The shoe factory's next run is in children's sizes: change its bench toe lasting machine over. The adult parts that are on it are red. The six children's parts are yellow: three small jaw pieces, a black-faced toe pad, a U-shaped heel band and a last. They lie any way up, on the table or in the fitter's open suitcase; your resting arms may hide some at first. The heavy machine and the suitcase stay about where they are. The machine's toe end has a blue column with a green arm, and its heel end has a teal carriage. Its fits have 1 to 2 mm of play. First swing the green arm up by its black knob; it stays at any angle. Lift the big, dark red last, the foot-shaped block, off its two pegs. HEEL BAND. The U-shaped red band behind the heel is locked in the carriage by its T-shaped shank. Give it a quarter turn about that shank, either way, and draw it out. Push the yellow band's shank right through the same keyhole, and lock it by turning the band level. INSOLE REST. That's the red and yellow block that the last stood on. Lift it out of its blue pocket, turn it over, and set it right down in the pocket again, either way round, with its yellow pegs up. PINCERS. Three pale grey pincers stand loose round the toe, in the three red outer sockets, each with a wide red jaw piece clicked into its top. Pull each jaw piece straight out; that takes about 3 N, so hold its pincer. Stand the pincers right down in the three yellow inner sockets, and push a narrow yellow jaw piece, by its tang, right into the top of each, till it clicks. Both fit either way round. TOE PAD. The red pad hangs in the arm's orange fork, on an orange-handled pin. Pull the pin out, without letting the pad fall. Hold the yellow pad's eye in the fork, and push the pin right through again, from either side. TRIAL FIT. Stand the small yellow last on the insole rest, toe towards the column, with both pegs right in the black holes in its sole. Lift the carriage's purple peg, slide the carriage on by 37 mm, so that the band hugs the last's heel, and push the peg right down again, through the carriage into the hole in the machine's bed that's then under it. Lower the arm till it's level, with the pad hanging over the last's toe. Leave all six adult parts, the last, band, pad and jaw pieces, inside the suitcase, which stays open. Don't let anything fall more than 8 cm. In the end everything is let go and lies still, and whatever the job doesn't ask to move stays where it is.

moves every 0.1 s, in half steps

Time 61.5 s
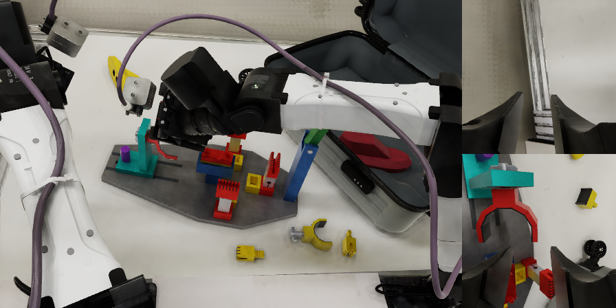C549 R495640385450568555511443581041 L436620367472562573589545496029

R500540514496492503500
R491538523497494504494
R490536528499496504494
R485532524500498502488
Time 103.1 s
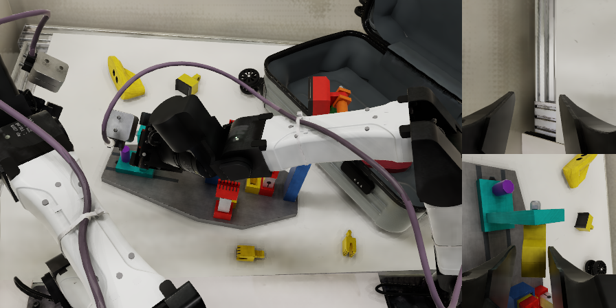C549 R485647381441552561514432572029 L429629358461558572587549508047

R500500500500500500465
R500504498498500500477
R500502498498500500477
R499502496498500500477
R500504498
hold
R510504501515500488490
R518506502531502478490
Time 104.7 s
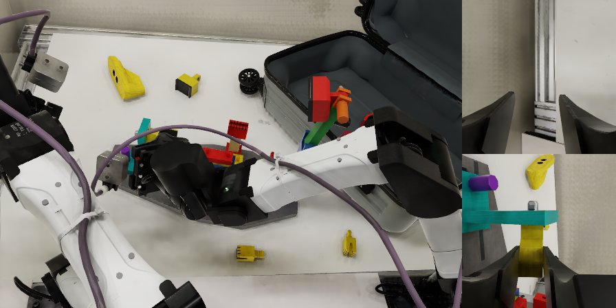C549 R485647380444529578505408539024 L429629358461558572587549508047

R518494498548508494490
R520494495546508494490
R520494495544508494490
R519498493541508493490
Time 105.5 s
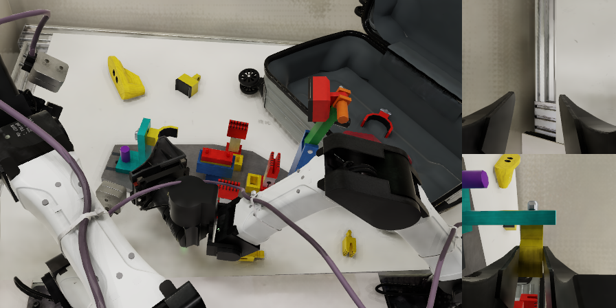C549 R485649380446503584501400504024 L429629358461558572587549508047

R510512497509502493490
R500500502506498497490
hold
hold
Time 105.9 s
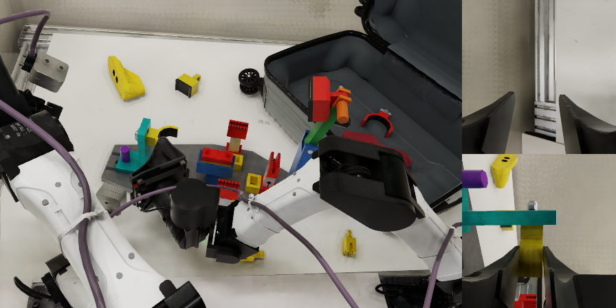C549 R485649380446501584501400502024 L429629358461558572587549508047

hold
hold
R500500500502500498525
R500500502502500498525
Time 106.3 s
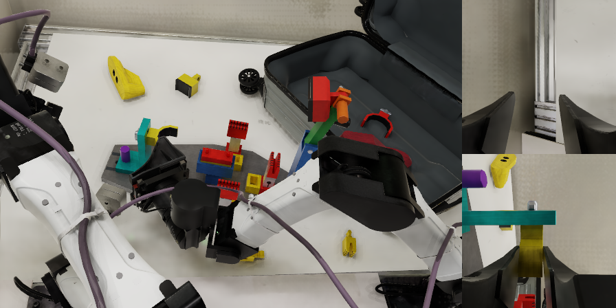C549 R485649380445500584500400501035 L429629358461558572587549508047

R521494493500502500524
R540488485500506502500
R560494480498506502500
R570486479498508502500
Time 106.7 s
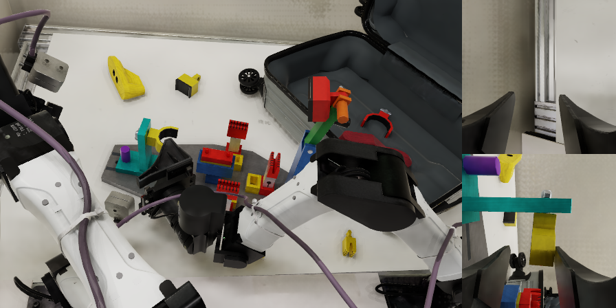C549 R489653379445502584497400500048 L429629358461558572587549508047

R563468472493506511500
R554466469488506516500
R543444460477508525500
R538426453468508530500
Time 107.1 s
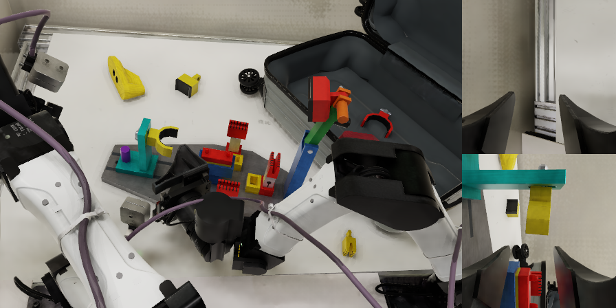C549 R495651375445503584500400503048 L429629358461558572587549508047

R535372457460512550500
R538332465454516565500
R558320498453522575500
R574322529454528577500
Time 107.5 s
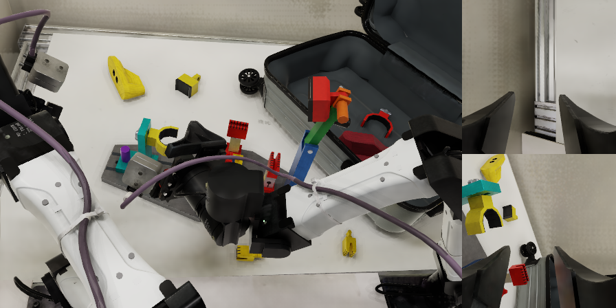C549 R498625370447502585533408523048 L429629358461558572587549508047

R594344554457532574500
R606364573461534570500
R619386591466538563500 L524504511487520496500
R623398595471538558500 L549506522477540493500
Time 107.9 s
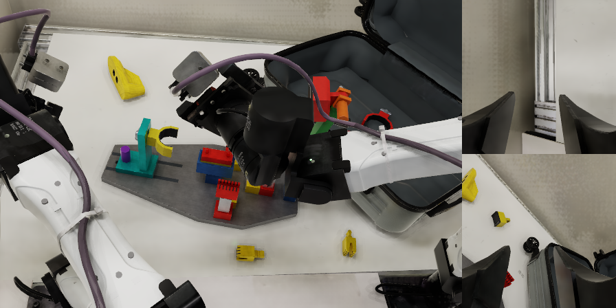C549 R511603381459500591566431530048 L430629359463559572587549505047

R622412597477532552500 L584500539462566489500
R618422599482528547500 L609500546454586488500
R624436603485526540500 L631490545448600491500
R626446602488526534500 L642486540447606493500
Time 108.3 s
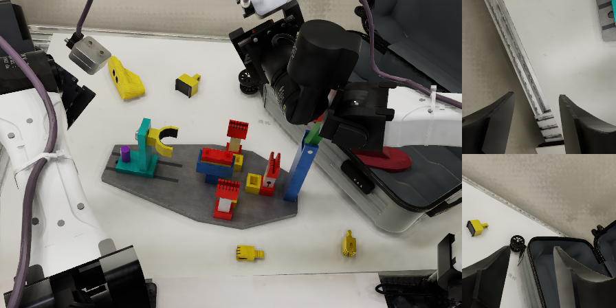C549 R529592398475499597584450521048 L444625369495574567582542461047

R630474600491526521500 L655482528447610495507
R632498598490526513500 L660482517449610495507
R633512593490524503500 L664490505449608497509
R635524591489524495500 L665492494451608498505
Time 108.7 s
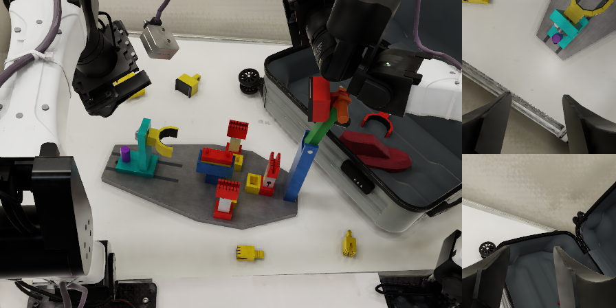C549 R547589414490499599590458509048 L464621378523586546552529420054

R637538587488522483500 L666506488456602500505
R636546583484518474500 L661520485458596500500
R635564579479516466500 L643542483466576500500
R631580578475512461500 L627556487472560502500
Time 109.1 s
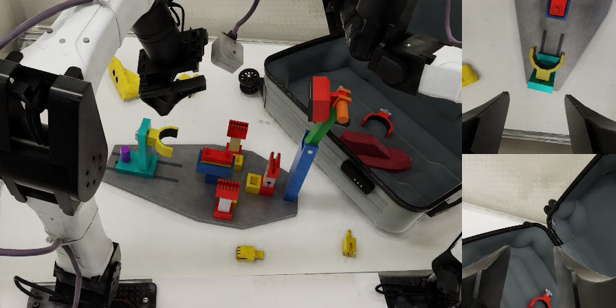C549 R569593430504503600588452498048 L490622382537592515505514401059

R630590568472508457500 L599576489478538503500
R629598564468506454500 L580586496482524502500
R626608554463502450500 L554586497488510502500
R625612546459500451500 L533586492488502502500
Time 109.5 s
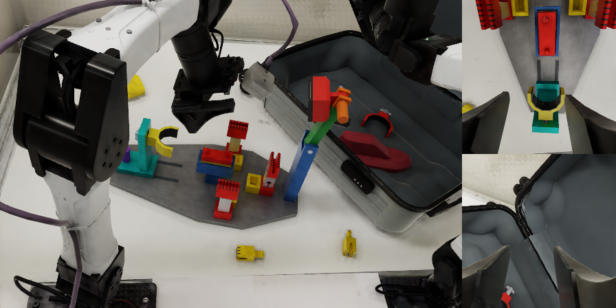C549 R594603443514513598576435497048 L505634382536593500487505401059

R611606530460498457500 L519576487490498503500
R599598517463498465500 L511566489493498505500
R573574504473500475500 L506558483491498505500
R556554499480502486500 L501554476487498508500
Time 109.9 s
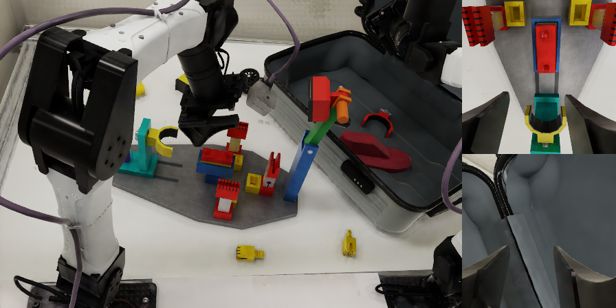C549 R610613447518523596566425505048 L507642382536593499487504401059

R531538494485502492500 L497542476489498506500
R517530492487502496500 L495530476489498506500
R509530489487502496500 L493522479491498505500
R507528489490502497500 L493518479491498505500
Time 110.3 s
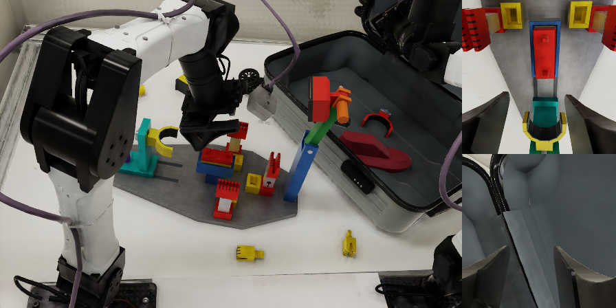C549 R612613448519524595565424506048 L507644382536593498487503401059

R507528489490502497500 L493518479491500505500
R507526491490502497500 L493518479491500505500
R507524491492502497500 L493516479491500505500
R507520491494502497500 L494512485493500505500
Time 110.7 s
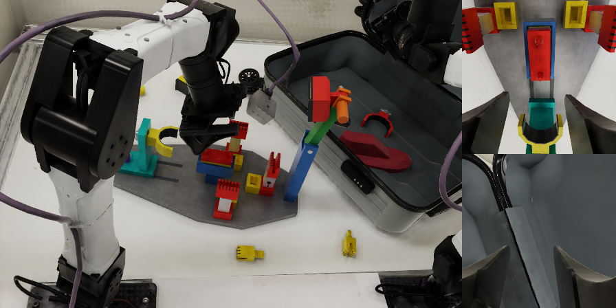C549 R612615447519526595564424508048 L507646381535594496487501401059

R505514493 L494506489
R504504497 L495502493
R502496500 L497500494
R502494502 L497500494
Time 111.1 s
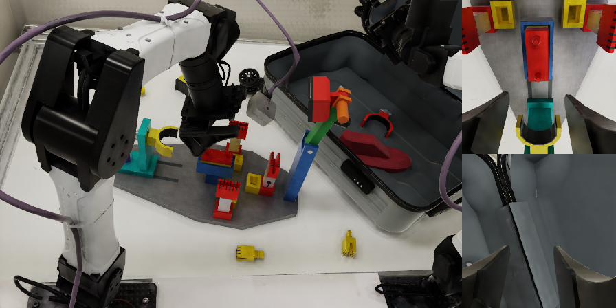C549 R612618446519528594564424510048 L507647380534594495487499401059

R502494502 L497500496
R502494502
R502494502
R502494502
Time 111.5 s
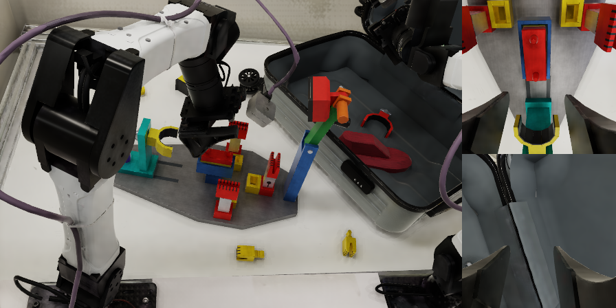C549 R612618446519528594563423510048 L507647380533594494487499401059

R500494502
R500494502
R500494500
R481468494511496505500 L509508505504496497500
R462442487519490508500 L515518510505494495500
R434422470525482509500 L519530510505494495492
R411404451530476510500 L524532513507496495492
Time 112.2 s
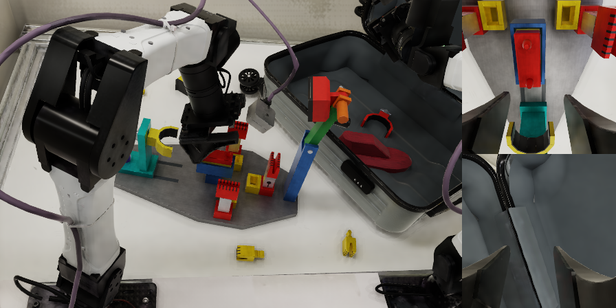C549 R609614445516524596564424509048 L507650378533594493489496401055

R402386426533474508500 L516532514508498499488
R408376413535476505500 L506530513509498505494
R416380400535476507500 L508520511506500501500
R422388395534474510500 L513510510503500496500
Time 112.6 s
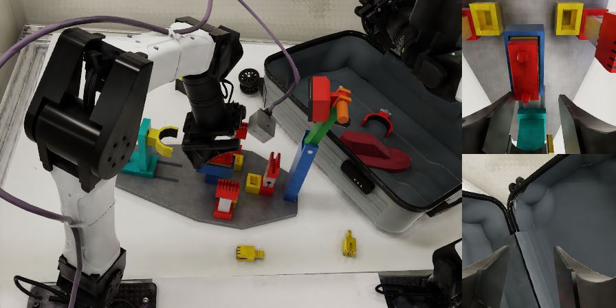C549 R593596433500508600566425506048 L508654377531595493489497401046

R425400387532470514500 L516502512503500492500
R428406380530468516500 L515500510503500492500
R435414371529464518509 L515498510503500492500
R440420367527462521509 L513498508503500492500
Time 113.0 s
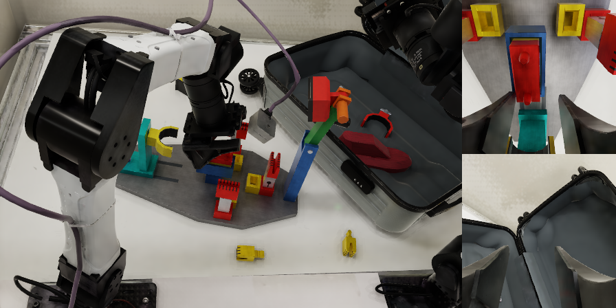C549 R583584417484493599570429506050 L508655378531595494489497401046

R449434361525460521513 L513498508501500492500
R455444357523458523507 L513498508501500492500
R460464352521452523512 L513498508501500494460
R462478352519448524508 L509498507501500496460
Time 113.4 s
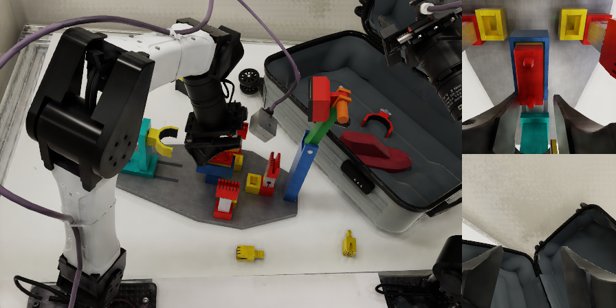C549 R574573391461475588577438516067 L509655379533594495489499401029

R465502353515444522515 L507498505502498498465
R459520356511440521510 L503498494498500498476
R443544358506430515514 L498468484496500499476
R429560360502424514507 L493436477494500501476
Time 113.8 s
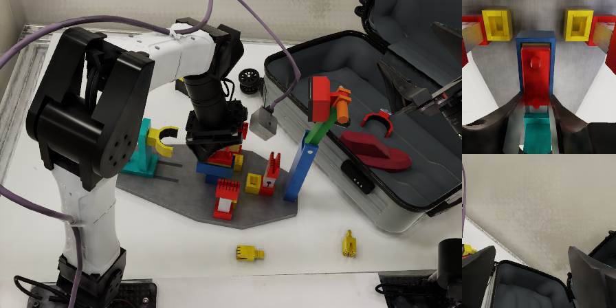C549 R568575368438462569575446538083 L509654379533594496489499401024

R415582378498430502505 L495414478
R405590389497434494500 L495400476
R410572415495448493500 L489410479495490495490
R417554434495456493500 L482418484495480493490
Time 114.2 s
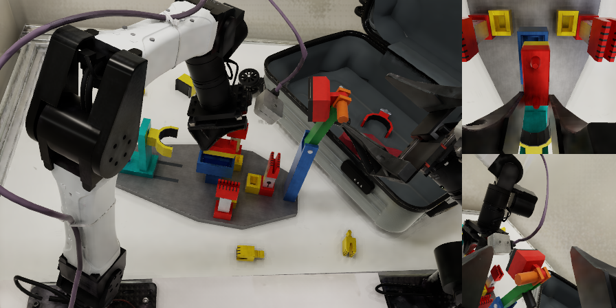C549 R558587354421465551561445557086 L510645378534594493490497401024

R424526460494468497500 L470426474490456483490
R430508477494476499500 L461426465485434476490
R442502491494484501500 L481406462486418455490
R451494498494488501500 L507392459488410441490
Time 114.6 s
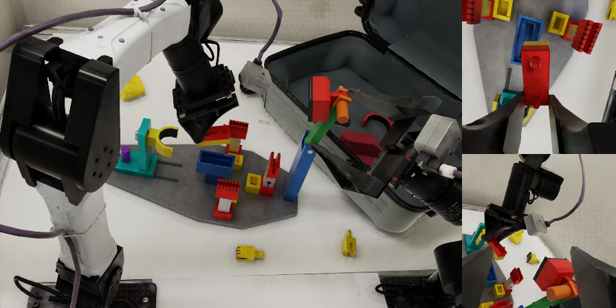C549 R547593351415471543552443564086 L505636376544590498514490401024

R464486505494492503500 L552376447482420428490
R470478502495492505500 L585362442481430416490
R481472496495492507500 L601354442477448414490
R487470494497492508500 L606352444474462413490
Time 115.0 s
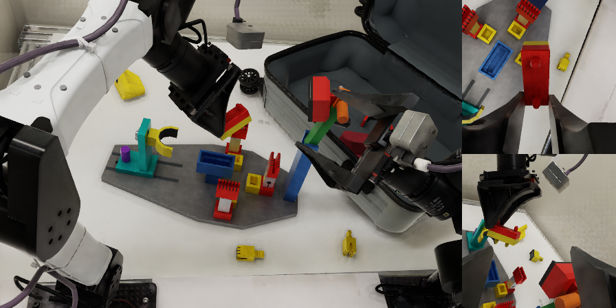C549 R542596353414475544550442565086 L514616364572568513544469416024

R493470491497492508500 L604354444471480419490
R495470491499494508500 L596358445470492423490
R495468491499494508500 L577376456471500435490
R497468490499494508500 L562390462475504447490
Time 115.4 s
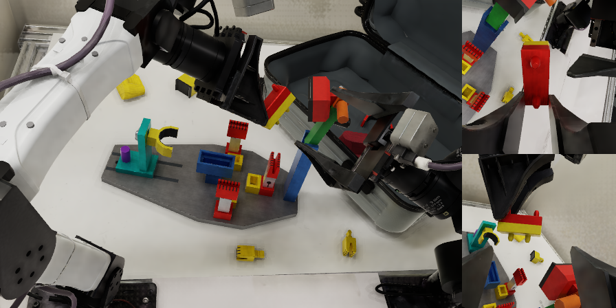C549 R542595353414474543550443565086 L526600356590543508535442426024

R497474492499494508500 L539420475487504461490
R497486492499496504500 L522444483497502474490
R497498494 L509462493504502483490
L506470497509500489490
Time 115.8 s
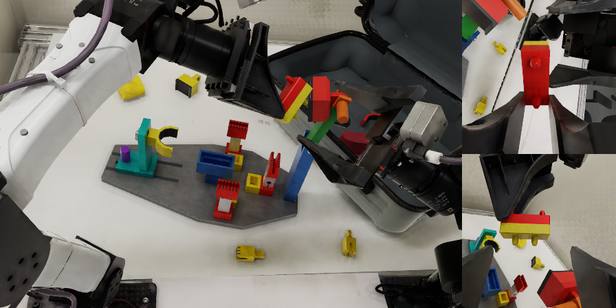C549 R542592353414471542551445566086 L529594353594534504528432432024

L504476501513500490490
L503478506515500492490
L503478506515500492490
L503480504515500494490
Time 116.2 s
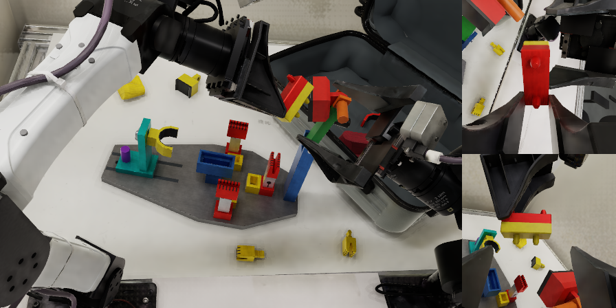C549 R542592353414471542550445566086 L530593353594533504527432432024

L503482504513500494490
L500486502511500494490
L503492504508500497490
hold
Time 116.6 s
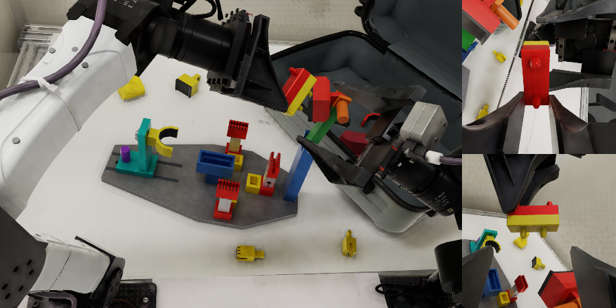C549 R541592352414471541550445567086 L530590353595530506525435428024

L501504504
L500506502
L500506502
L500506502
L500506502
L500506502
L500506500
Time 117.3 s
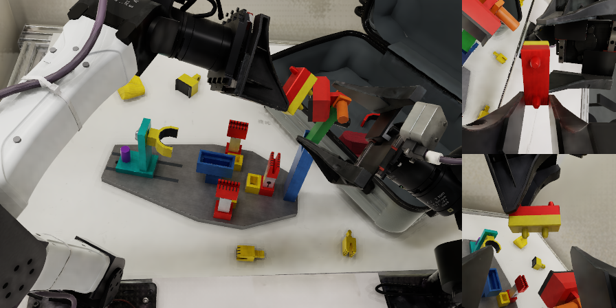C549 R541592352414471541550445567086 L530590353595530506524435428024

L500504500
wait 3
R489494506502496500500
R477488509504494499500
R468484516
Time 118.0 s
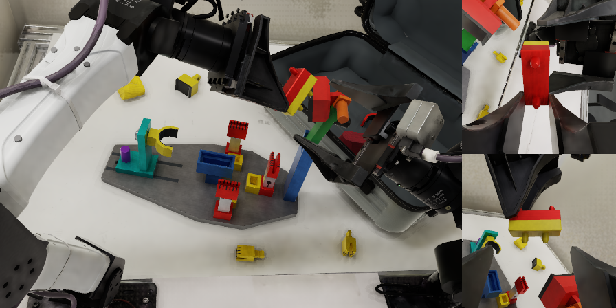C549 R540592353413472541549444567086 L530591353595530506525435428024

R464484521502498500500
R468484518
R472482516501498504500
R485484510501498506500
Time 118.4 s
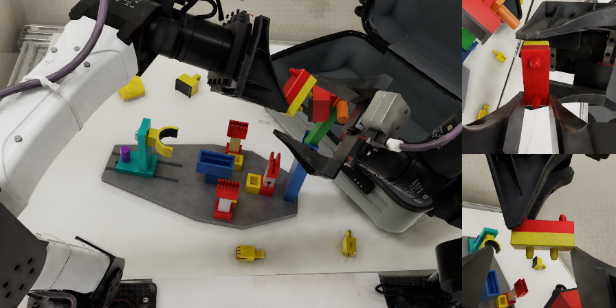C549 R533593356412478541546441566086 L530591353595530505525435428024

R497478504499498510500
R502478500499498510500
R504480499499498510500
R504482499499498508500
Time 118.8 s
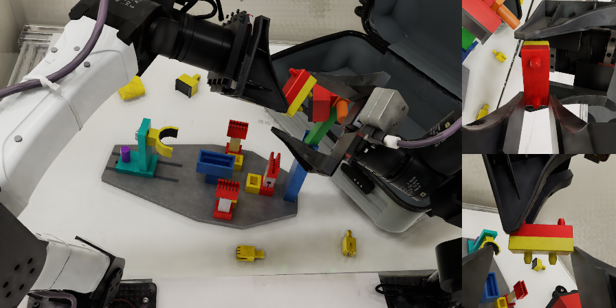C549 R533593356412477541547442566086 L530591353595530505525435429024

R504484501499498508500
R502484502501498508500
R502486502501498506500
R502490502501498504460
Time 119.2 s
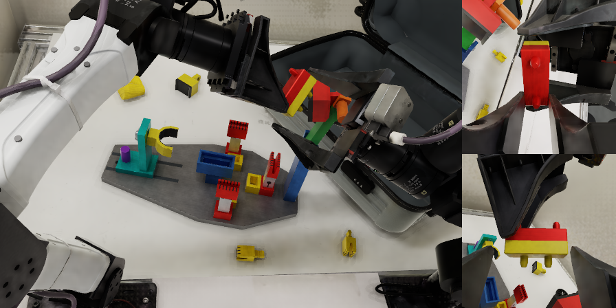C549 R533591356412474541548443567081 L530591353595530505525435429024

R502496500500498502460
R502500498500500500460
R499502496500498498460
R499502496500498498460
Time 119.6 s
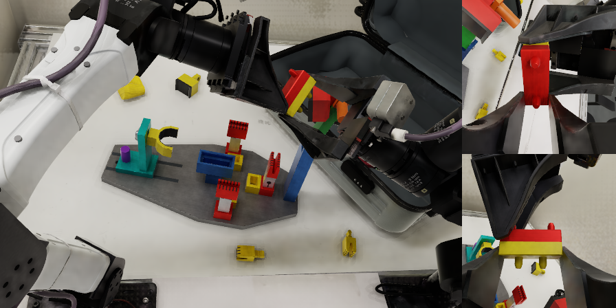C549 R533590357413473541549444567060 L530591353595530505525434429024

R499502496500500498460
R500502498
hold
hold
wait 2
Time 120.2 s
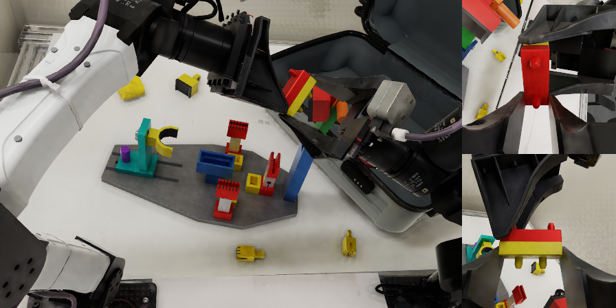C549 R533590357413474541549444567060 L530591353595530505525434429024

hold
hold
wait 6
L500498502500500500516
L500498502500500500516
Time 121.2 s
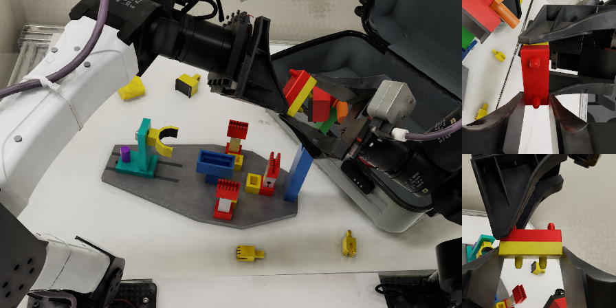C549 R533591357413474541548443567060 L530591353595530505525435429030

L481492490502504502516
L461490477501508504500
R503494504 L444492475497508504500
R503492504 L438502474488510504500
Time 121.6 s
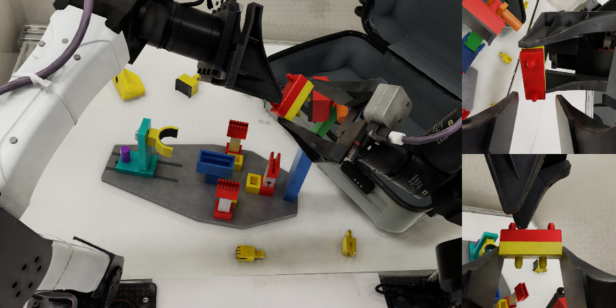C549 R533592356412476541547443567060 L525587354595530508526439425039

R503492504 L442506471484510502500
R503494504 L447506469484512502500
R503492504 L452498470486508500500
R503494504 L454494474490504499500
